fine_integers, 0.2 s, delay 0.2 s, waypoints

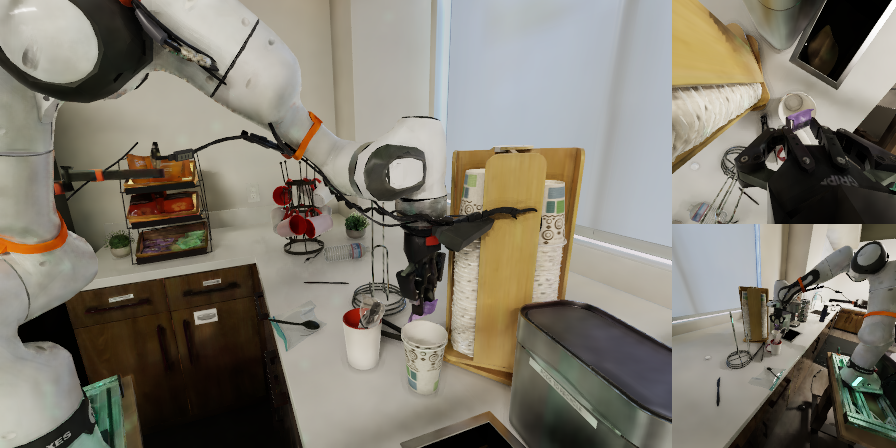R 601 -182 183, 4 -2 -100, -98 -18 -3, 40. Camera 144 -561 511, 55 80 -26, 82 -58 -5
60121,-18205,18293,-24093,20042,-712,3960

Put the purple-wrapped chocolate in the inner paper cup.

60056,-18667,16495,-23993,20053,-744,2
